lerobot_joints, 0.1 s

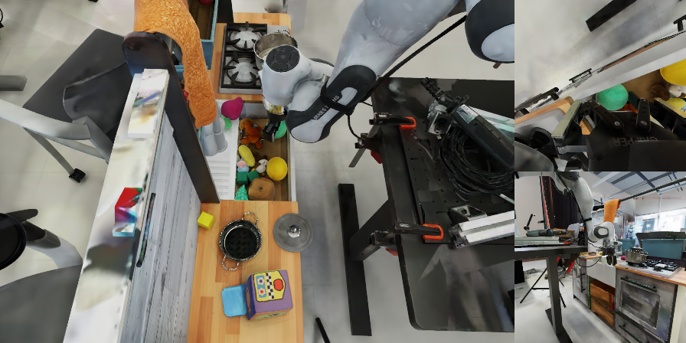R joints -6 73 -13 -89 4 162 10, 585 -222 -51, -2 -18 -98, 40 90 -17, 75. Camera 619 362 786, 2 -46 -89, -100 -6 1
{"j1.pos": -6.1, "j2.pos": 72.6, "j3.pos": -12.8, "j4.pos": -89.4, "j5.pos": 3.9, "j6.pos": 162.4, "j7.pos": 10.2, "grip.pos": 85}

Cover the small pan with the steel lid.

{"j1.pos": -4.6, "j2.pos": 66.3, "j3.pos": -13.2, "j4.pos": -95.4, "j5.pos": 3.8, "j6.pos": 162.0, "j7.pos": 10.3, "grip.pos": 84}
